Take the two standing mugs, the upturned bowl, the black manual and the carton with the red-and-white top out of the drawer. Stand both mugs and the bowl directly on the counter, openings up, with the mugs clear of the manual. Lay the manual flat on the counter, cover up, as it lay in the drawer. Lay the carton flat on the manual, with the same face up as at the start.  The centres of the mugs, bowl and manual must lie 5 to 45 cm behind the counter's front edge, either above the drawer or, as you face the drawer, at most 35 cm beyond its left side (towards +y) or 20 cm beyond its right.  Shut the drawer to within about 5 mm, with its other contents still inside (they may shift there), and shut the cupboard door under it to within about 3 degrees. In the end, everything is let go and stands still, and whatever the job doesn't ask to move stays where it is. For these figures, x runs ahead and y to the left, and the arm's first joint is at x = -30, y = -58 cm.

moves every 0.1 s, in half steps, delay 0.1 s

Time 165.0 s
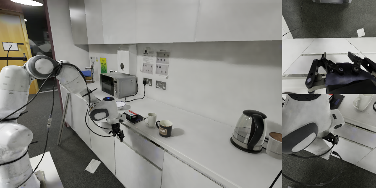C518 R461661471513599511430501572088e379521420

R495496493
hold
R504502500
R507502502
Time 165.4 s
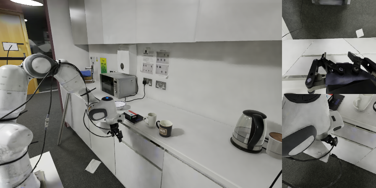C518 R460660470512599512430500572088e378520418

R507504502
R507504502
R507504502
R507504502
R507504502
R505504502
R503504503
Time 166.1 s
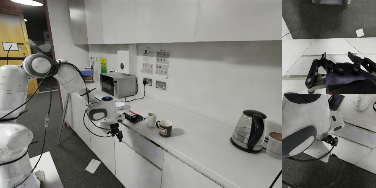C518 R460659470513598512431500572088e378520418

R503504503
R503504503
R501502504
R501502504
R503500503
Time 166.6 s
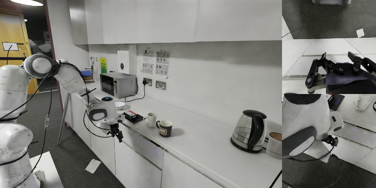C518 R460660470513598512430501572088e379520419

R503500503
hold
hold
hold
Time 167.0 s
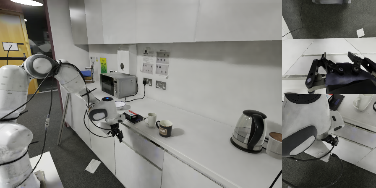C518 R461660470513598512430501572088e379521419

hold
hold
hold
hold
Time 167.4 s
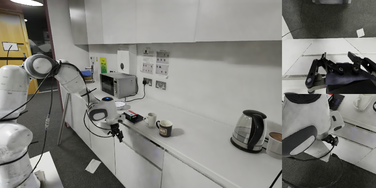C518 R461660470513598512430501572088e379521419

hold
hold
hold
hold
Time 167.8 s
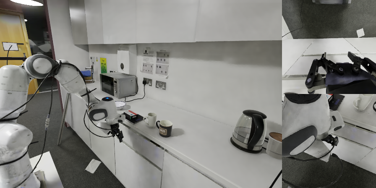C518 R461660470513598512430501572088e379521419

hold
hold
hold
hold
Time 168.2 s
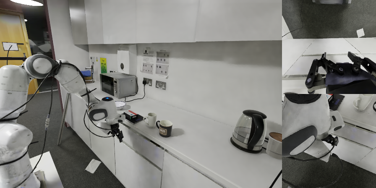C518 R461660470513598512430501572088e379521419

done
